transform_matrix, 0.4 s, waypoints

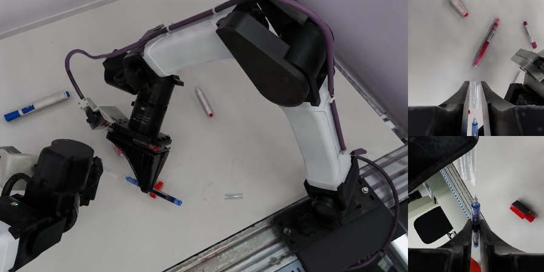R 188 -23 75, -48 62 -62, 36 -50 -79, 9. L 260 52 82, 75 -15 -64, 46 -57 67, 14. Camera -110 6 718, 45 -23 -86, -46 -89 0
right matrix: 0.798 0.362 -0.481 0.188 0.602 -0.502 0.621 -0.023 -0.017 -0.785 -0.619 0.075; gripper: 0.009
left matrix: 0.472 0.464 0.749 0.260 0.805 -0.574 -0.152 0.052 0.360 0.674 -0.645 0.082; gripper: 0.014

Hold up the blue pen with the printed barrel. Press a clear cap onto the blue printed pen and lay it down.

right matrix: 0.799 0.358 -0.484 0.187 0.602 -0.494 0.628 -0.022 -0.014 -0.792 -0.610 0.077; gripper: 0.000
left matrix: 0.470 0.465 0.751 0.260 0.805 -0.574 -0.149 0.052 0.361 0.675 -0.644 0.081; gripper: 0.000
